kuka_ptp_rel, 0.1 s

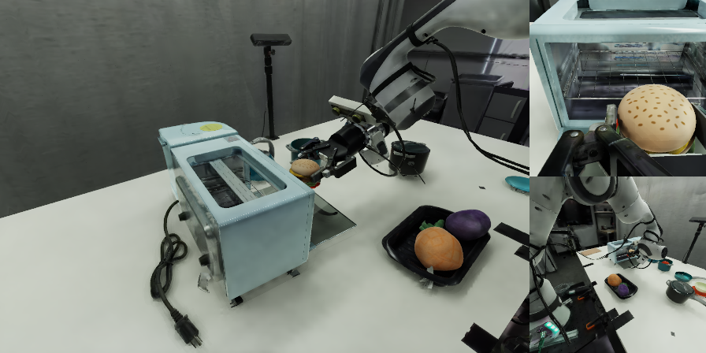R joints -13 39 10 -102 75 109 42, 652 185 150, 9 95 -31, 100 -9 1, 67. Camera 272 563 457, 70 -49 -52, -59 -81 -3

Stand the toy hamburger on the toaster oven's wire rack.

PTP_REL {A1 0.20, A2 0.10, A3 0.13, A4 0.08, A5 0.15, A6 0.26, A7 0.01}
GRIP(27.5)
